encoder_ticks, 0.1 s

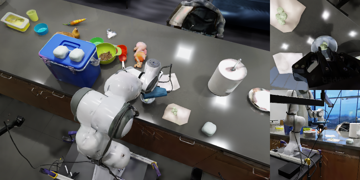R joints -1 -4 -12 -143 -1 139 -40, 455 -103 83, 1 0 -100, -46 89 -1, 25. Camera -138 -203 1141, 49 16 -86, 32 -95 0
2041,1999,1910,424,2040,3634,1594,25

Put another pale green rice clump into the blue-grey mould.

2041,2018,1910,422,2046,3651,1590,26
